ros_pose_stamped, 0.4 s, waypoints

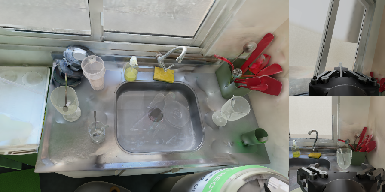R 303 -453 273, 89 37 -27, 38 -92 1, 103. L 296 418 418, 91 -41 10, -42 -89 19, 6. Camera 142 59 863, 45 -4 -89, 26 -95 18
right_pose: {position: {x: 0.3034, y: -0.4530, z: 0.2727}, orientation: {x: -0.781, y: -0.158, z: -0.593, w: 0.116}}
right_gripper: {position: 0.1032}
left_pose: {position: {x: 0.2963, y: 0.4176, z: 0.4181}, orientation: {x: 0.667, y: -0.077, z: 0.707, w: 0.223}}
left_gripper: {position: 0.0055}

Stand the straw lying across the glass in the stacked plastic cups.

left_pose: {position: {x: 0.4482, y: 0.3920, z: 0.4272}, orientation: {x: 0.673, y: -0.269, z: 0.612, w: 0.318}}
left_gripper: {position: 0.0000}
